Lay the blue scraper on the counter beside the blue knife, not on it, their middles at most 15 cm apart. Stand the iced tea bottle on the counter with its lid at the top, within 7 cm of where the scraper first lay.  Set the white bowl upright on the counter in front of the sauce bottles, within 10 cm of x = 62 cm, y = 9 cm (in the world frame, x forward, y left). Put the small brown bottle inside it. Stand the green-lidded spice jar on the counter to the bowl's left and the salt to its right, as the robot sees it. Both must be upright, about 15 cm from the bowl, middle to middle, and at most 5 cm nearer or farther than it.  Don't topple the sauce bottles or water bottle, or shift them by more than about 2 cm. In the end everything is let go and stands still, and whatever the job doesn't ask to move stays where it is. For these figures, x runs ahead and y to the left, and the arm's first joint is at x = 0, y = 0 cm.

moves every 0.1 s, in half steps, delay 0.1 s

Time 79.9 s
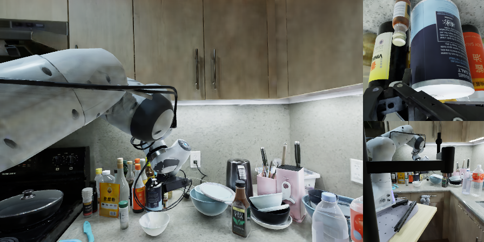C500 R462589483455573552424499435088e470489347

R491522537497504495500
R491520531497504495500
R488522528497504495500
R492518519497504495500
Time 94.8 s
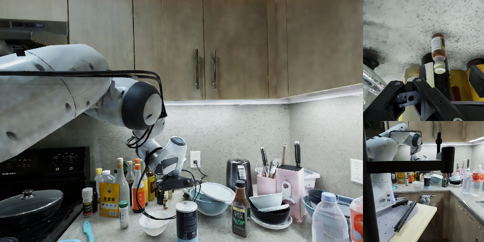C500 R479592481481583552406500465057e463485350

R502504501
hold
hold
hold
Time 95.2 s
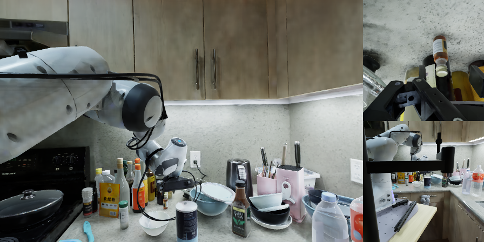C500 R479593482481583552406500465057e463487350

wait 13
R496518512
R490536528
R488556541
R486570553
R488574554
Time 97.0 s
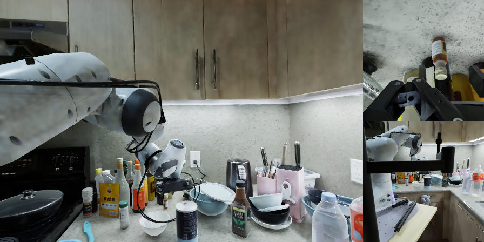C500 R478597484481584551406500465057e461491352

R492572555
R495560545
R499548537
R502528527
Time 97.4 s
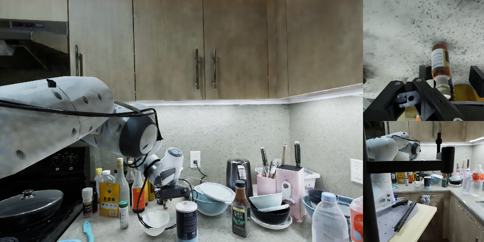C500 R475607489481584551407500464057e459502356

R505514519
R507504513
R508502509
R505502507
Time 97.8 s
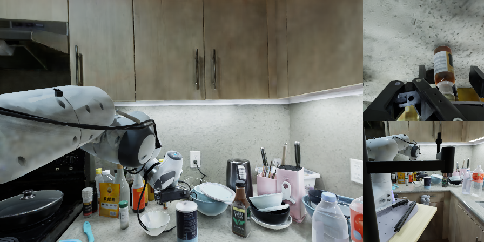C500 R475609491481583552406501465057e458507357

R505504504
R503504502500502500460
R502504501500502500460
R500502500500500500460
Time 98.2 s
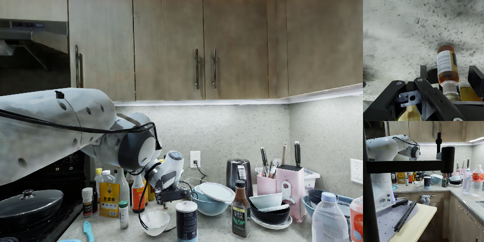C500 R475609492481583552406500465050e458508357

R498500499500500500460
R498498499500500500465
R498498499500500500474
R498498499500500500478
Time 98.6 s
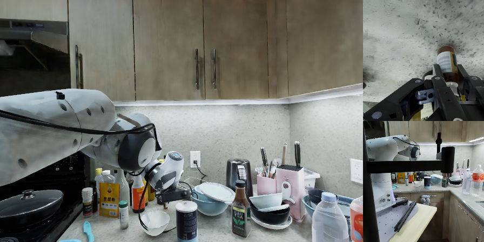C500 R475610492481583552406500465022e458508357

R498498499500500500478
R498498499500500500479
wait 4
R500476484
R498456468
R498420442
R495388419
R492382410
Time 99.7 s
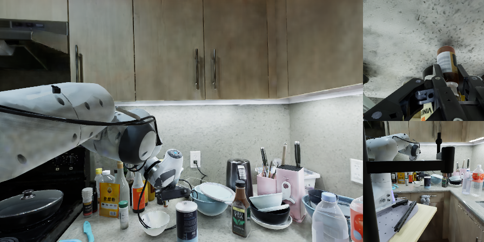C500 R476605490482583553406501466022e459503355

R489388404
R486424418
R485458435
R486484453
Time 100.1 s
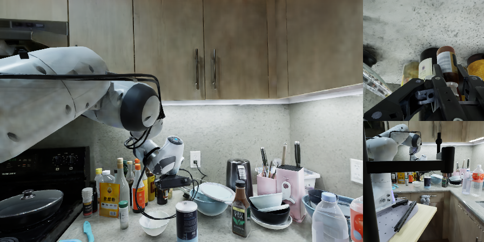C500 R476591483481583552406500467022e461486350

R486496469
R491496480
R492494484
R496494489
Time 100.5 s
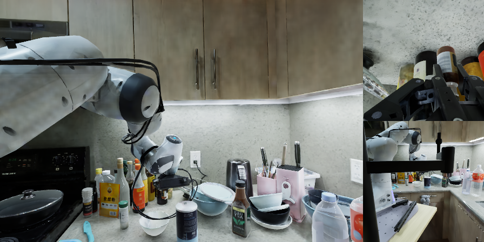C500 R475590479481583552406500466022e462481348

R499494494
hold
hold
R499502504
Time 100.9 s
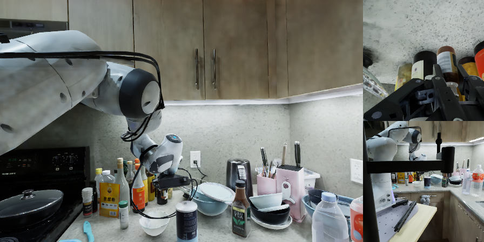C500 R475589478481583552406500465022e462479347

R499504504
R499504504
R500504503
R500504503
R500504503
R500504503
R500504503
R500504503
R500504503
R499502504
R499502504
R501500506
R501500506
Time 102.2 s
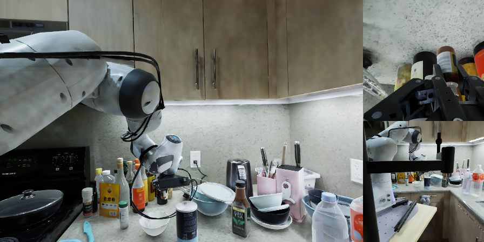C500 R475589477481583552406500465022e462479347

R501500506
R498478486500510500490
R495456468500520500490
R491430434500536500490
R483410400497546500490
R480414374496548499490
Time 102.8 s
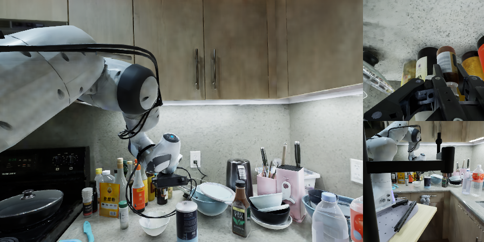C500 R475585477485582556403500475022e460475346

R482428358493548499490
R488446360491544498490
R492468359491544498490
R494482360494546498490
